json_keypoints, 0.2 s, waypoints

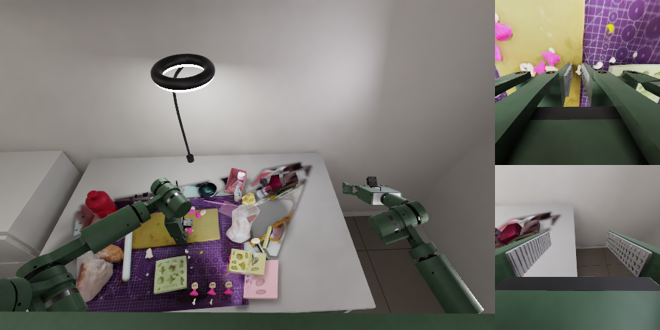R 671 -429 174, 75 -2 -66, -2 -100 2, 85. L 512 238 23, 0 0 -100, -99 -16 0, 16. Base. Camera 114 -2 905, 67 -1 -74, 0 -100 1
{"right": {"points": [581.5, -425.7, 253.3, 672.3, -376.1, 172.9, 670.4, -481.3, 174.7]}, "left": {"points": [512.1, 238.4, 143.4, 494.6, 235.5, 23.4, 529.8, 241.4, 23.5]}, "base": [0.0, 0.0, 0.000]}

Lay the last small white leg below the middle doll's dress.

{"right": {"points": [581.5, -425.9, 253.5, 672.2, -376.3, 173.1, 670.3, -481.4, 174.8]}, "left": {"points": [512.2, 238.4, 143.8, 500.3, 236.5, 23.8, 524.1, 240.4, 23.8]}, "base": [-0.1, 0.1, -0.001]}
